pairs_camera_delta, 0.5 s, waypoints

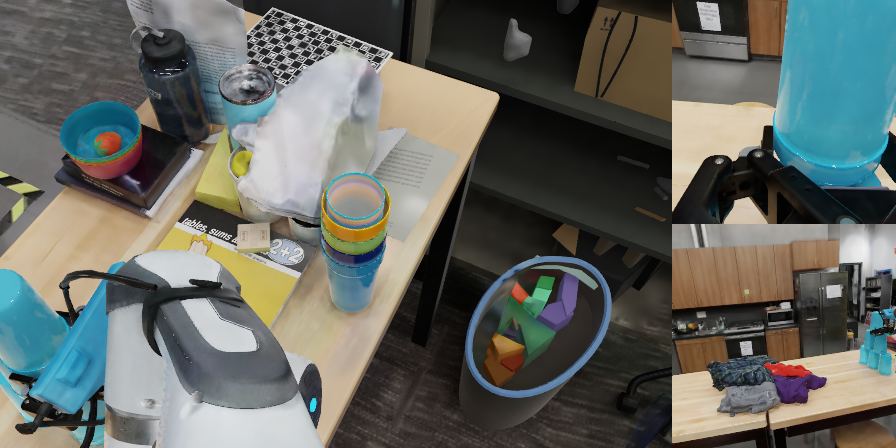R -319 134 733, -88 -5 48, 34 -76 55, 74. Camera 910, 0 -58 -82

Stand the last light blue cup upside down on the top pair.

position x=-5 y=-4 z=+2 rotation rx=+0.5 ry=-1.4 rz=-0.6 grip=-21
